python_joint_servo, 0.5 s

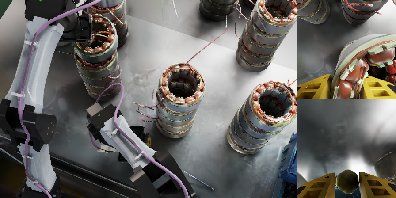R joints 59 125 94 -77 22 -39, 232 29 55, 17 -44 -88, 97 22 8, 25. L joints 7 112 131 -90 -4 -12, 406 290 279, 30 11 -95, 33 -94 0, 29. Camera -14 -78 1100, 36 14 -92, 37 -93 0
right.servo_j([1.024, 2.185, 1.646, -1.350, 0.385, -0.687])
right.gripper.move(0.025)
left.servo_j([0.118, 1.963, 2.281, -1.570, -0.071, -0.206])
left.gripper.move(0.029)

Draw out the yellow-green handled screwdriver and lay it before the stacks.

right.servo_j([1.004, 2.233, 1.537, -1.303, 0.391, -0.713])
right.gripper.move(0.000)
left.servo_j([0.123, 1.963, 2.205, -1.605, -0.060, -0.221])
left.gripper.move(0.000)
